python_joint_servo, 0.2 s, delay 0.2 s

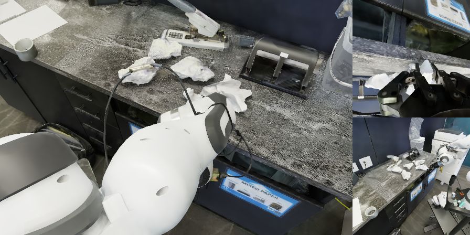R joints -51 40 64 -130 95 175 -153, 565 169 23, 43 63 -64, -83 56 0, 30. Camera 284 -221 757, 27 51 -81, 88 -47 0
arm.servo_j([-0.894, 0.699, 1.119, -2.262, 1.656, 3.047, -2.678])
arm.gripper.move(0.030)

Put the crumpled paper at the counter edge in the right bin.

arm.servo_j([-0.887, 0.695, 1.113, -2.261, 1.661, 3.046, -2.678])
arm.gripper.move(0.000)
